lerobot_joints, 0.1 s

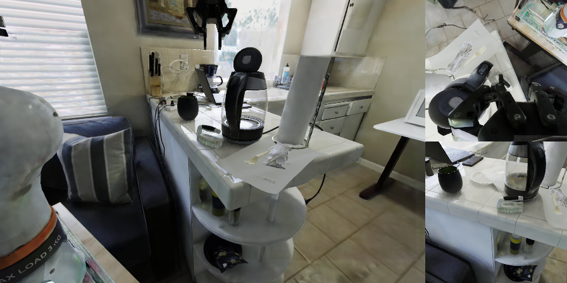R joints 35 -2 -34 -93 -16 74 -39, 465 -72 624, -29 -26 -92, -62 78 -2, 36. Camera 26 -379 579, 75 51 -42, 57 -82 2
{"j1.pos": 35.2, "j2.pos": -2.4, "j3.pos": -34.0, "j4.pos": -92.5, "j5.pos": -16.4, "j6.pos": 74.1, "j7.pos": -39.2, "grip.pos": 41}

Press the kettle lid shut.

{"j1.pos": 29.2, "j2.pos": 4.0, "j3.pos": -40.2, "j4.pos": -79.8, "j5.pos": -2.4, "j6.pos": 76.0, "j7.pos": -30.4, "grip.pos": 41}
